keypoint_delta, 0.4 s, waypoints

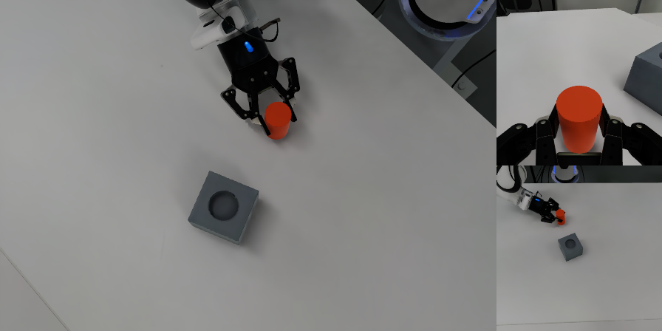R 50 929 290, 44 42 -79, -88 0 -48, 46. Camera 984, 0 97 22, 100 0 0

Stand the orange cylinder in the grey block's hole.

R476413453452502473524495513
